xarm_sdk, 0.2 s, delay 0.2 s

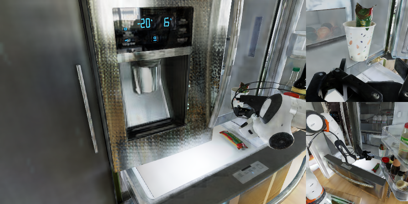R 529 -331 71, 58 -80 -16, -81 -58 -4, 88. Camera 270 553 500, 66 -62 -43, -69 -72 -3
arm.set_servo_cartesian([528.8, -331.2, 70.9, -167.2, -80.3, -67.2])
arm.set_gripper_position(849)

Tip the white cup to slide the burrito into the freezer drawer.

arm.set_servo_cartesian([536.6, -339.8, 63.4, -181.0, -83.9, -50.2])
